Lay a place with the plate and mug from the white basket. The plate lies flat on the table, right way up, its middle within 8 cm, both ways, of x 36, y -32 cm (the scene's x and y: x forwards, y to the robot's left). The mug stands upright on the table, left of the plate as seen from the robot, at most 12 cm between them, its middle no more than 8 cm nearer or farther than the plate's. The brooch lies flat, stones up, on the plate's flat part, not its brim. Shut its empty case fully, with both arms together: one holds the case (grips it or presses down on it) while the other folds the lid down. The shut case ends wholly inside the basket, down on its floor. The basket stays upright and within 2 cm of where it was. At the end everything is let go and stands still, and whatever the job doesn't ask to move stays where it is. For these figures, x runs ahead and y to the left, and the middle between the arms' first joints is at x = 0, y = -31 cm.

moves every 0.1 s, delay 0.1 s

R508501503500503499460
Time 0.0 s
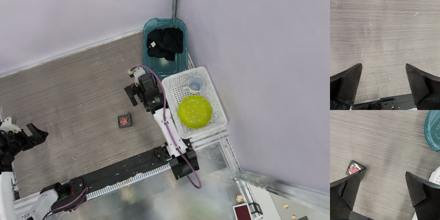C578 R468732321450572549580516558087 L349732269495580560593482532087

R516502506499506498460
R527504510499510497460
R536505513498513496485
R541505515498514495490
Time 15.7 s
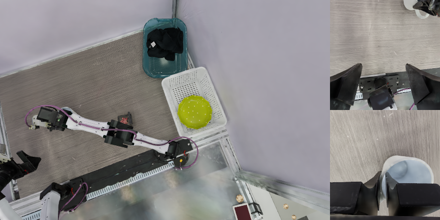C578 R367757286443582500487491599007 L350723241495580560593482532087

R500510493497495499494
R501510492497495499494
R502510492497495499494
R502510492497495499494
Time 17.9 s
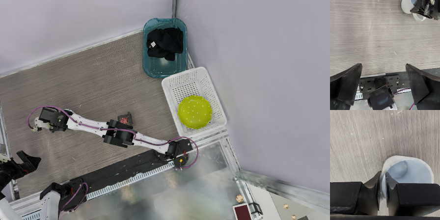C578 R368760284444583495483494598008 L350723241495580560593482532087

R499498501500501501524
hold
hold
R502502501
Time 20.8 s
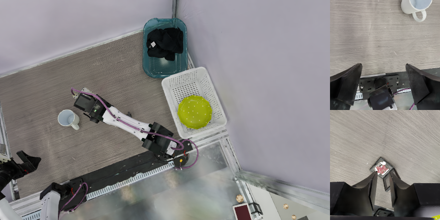C578 R429738301474590536564489576023 L350723241495580560593482532087

R562503513499528490500
R562503512499528490500
R563503511499528490500
R564504510499527489500
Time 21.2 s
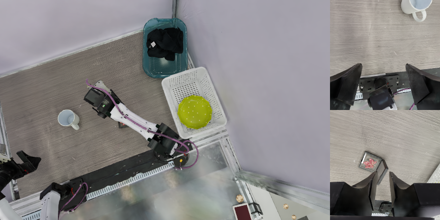C578 R443738306487591540581486557023 L350723241495580560593482532087

R564503509499527489500
R563502509499527489500
R564503508499527489500
R564502507499527489500
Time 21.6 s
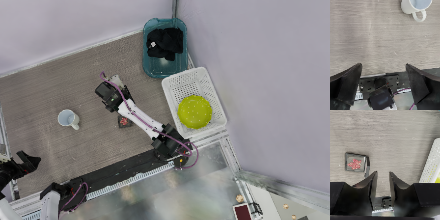C578 R457738311502591541592482536023 L350723241495580560593482532087

R564502505499527488500
R563501505498526488500
R563502504498526488500
R564502503497526488500
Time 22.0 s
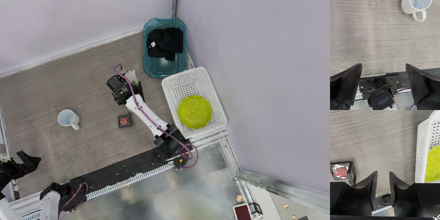C578 R472738315516591539597477512023 L350723241495580560593482532087

R564503502497527488500
R563503502497527488500
R561505501497527488500
R560507501496527487500
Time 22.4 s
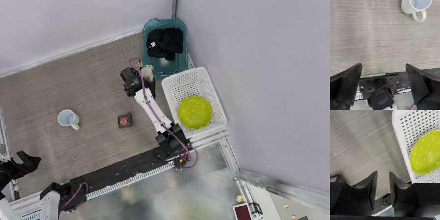C578 R487738319530590533595473487023 L350723241495580560593482532087

R558510501495528487500
R557512501493529487500
R555512502493529487500
R553509503495529487500
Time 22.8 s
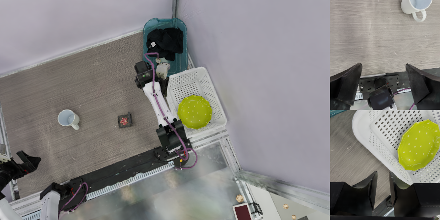C578 R501741322543588522587467462023 L350723241495580560593482532087

R551506505497528488500
R549505504497528488500
R549506504496529488500
R547507503495528488500
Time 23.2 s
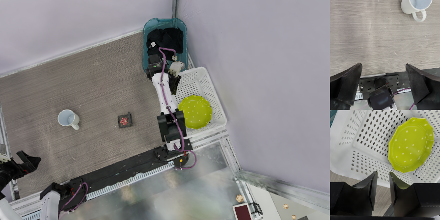C578 R514745327552585508571463440023 L350723241495580560593482532087

R536504498495521490500
R532502495495519490500
R529500493494517491500
R529500495494516491500
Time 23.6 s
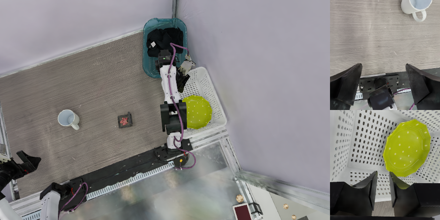C578 R522748330556583497554460426023 L350723241495580560593482532087

R527501493493514492500
R526500490493512492500
R522498490493510493500
R520498491493509493500
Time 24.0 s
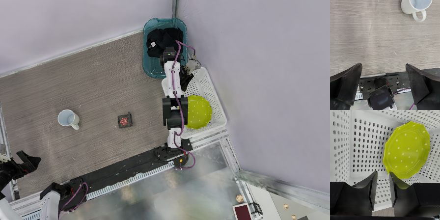C578 R527749332557582490544459420023 L350723241495580560593482532087

R520499490492509493500
R520499490492508493500
R520499489492508493500
R518497488492506494500
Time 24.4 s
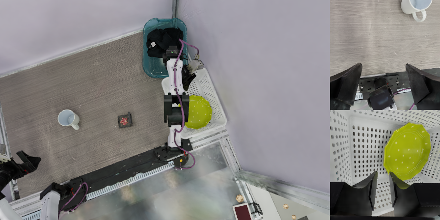C578 R530750333557581486537459417023 L350723241495580560593482532087

R515496488492505494500
R512496487492503495500
R511496487492502495500
R511496486491502495500
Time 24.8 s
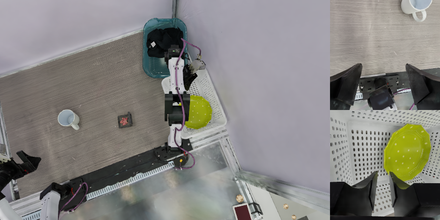C578 R531750334557580484534459415023 L350723241495580560593482532087

R511496486491501495500
R510497488492501496500
R507497490494501497500
R503497493496500498500
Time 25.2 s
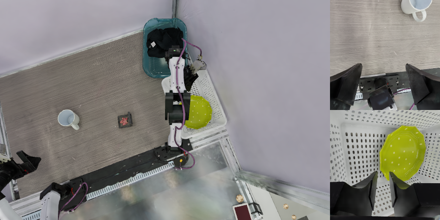C578 R533750332560578480531454417023 L350723241495580560593482532087

R501497496
hold
hold
R498501501
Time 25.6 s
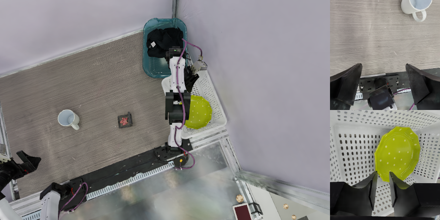C578 R534749330561576477530451418023 L350723241495580560593482532087

R499501502
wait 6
R499512501
R498523501
R498537499
R498547496
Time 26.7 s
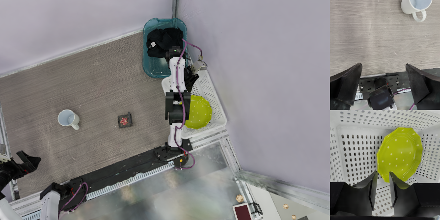C578 R534751331561576478530452418023 L350723241495580560593482532087

R499547494
R500543494
R502534491
R504529488
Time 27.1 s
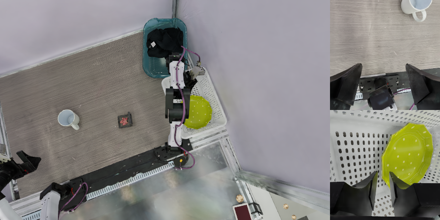C578 R534764328561576477530450419023 L350723241495580560593482532087

R505525485
R506521483
R505512489
R504503495503499500500
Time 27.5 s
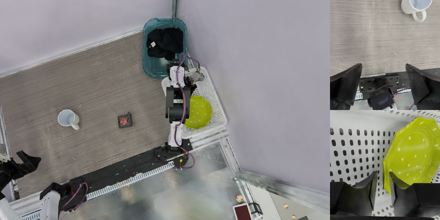C578 R535772324561576475530450419023 L350723241495580560593482532087

R502501497502499500489
R502501497502500500489
R502500496502500500492
R501500496
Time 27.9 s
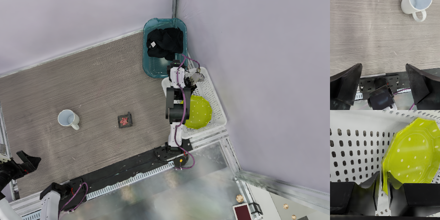C578 R535772324561575476531450419013 L350723241495580560593482532087

R501500498
hold
R499498500501500501487
R499498500500500501487
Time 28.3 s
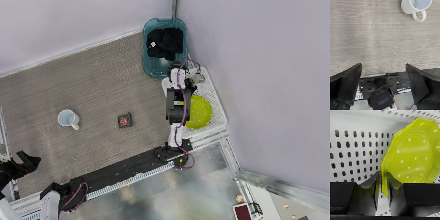C578 R536773323561576477530451418012 L350723241495580560593482532087

R498499500500500501490
R498500501500500501490
R498500501501501501490
R498491503
R497483505
R496474506501500501490
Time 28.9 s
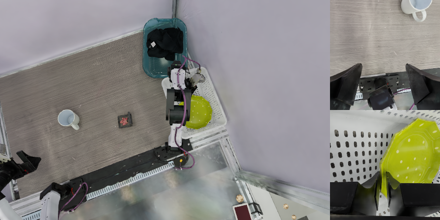C578 R536772323561576478531451419010 L350723241495580560593482532087

R494468507501499501491
R493462507501497500492
R492459507502495500493
R489454506502491500495
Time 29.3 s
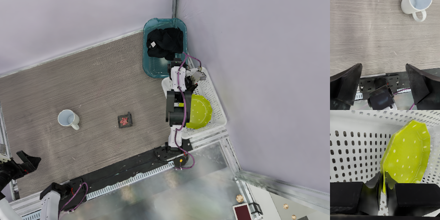C578 R536765323561576477531450419005 L350723241495580560593482532087

R486450504502487500500
R485446500500484500500
R488441492495481499500
R491439484491480497497
